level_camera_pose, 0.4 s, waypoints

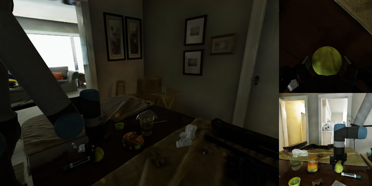R -208 436 543, 0 100 0, -15 0 -99, 69. Camera 477, 0 26 96, 100 2 0
R448609386500600500485500401069

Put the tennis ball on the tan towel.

R448609385500600500485500401021
